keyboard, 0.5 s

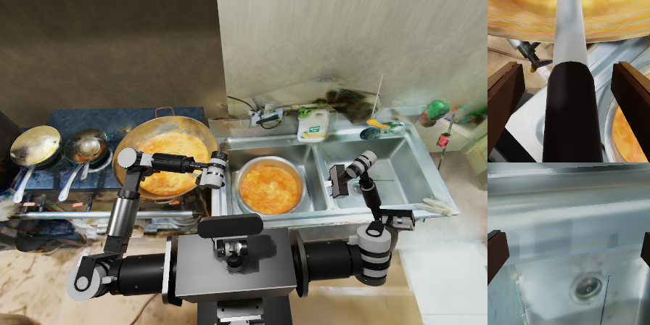R 413 1203 588, 0 97 24, -2 -24 97, 74. L -177 1025 545, -27 94 21, 60 0 80, 46. Camera 1255, -2 85 52, 100 2 0

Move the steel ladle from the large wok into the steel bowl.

L> f1 w1 x46
